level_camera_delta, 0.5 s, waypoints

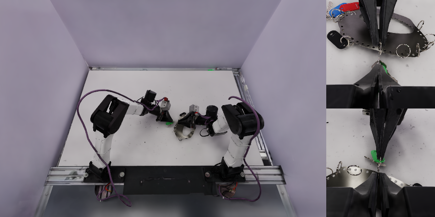R 103 812 399, -98 14 15, 15 2 99, 2. L 51 815 411, 93 28 -25, -22 -14 -97, 2. Camera 854, 0 86 52, 100 0 0

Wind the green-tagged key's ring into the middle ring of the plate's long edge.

R500500500500500500498 L501501499500500500498
